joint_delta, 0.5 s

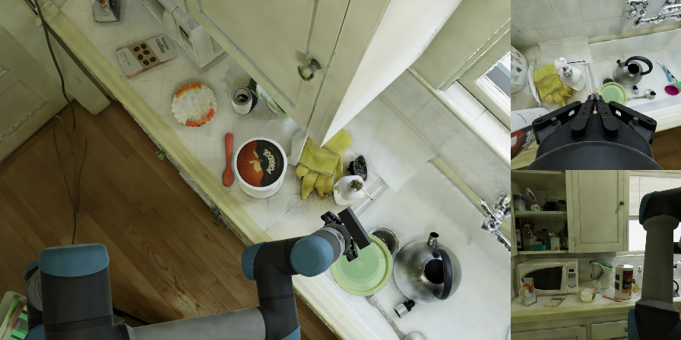R joints -238 -64 89 -141 -79 -21, 538 -533 205, 38 -27 -88, -57 -82 0, 2. Camera 367 -368 1535, 16 7 -98, 41 -91 0

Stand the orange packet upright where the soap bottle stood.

R540498451707428585498
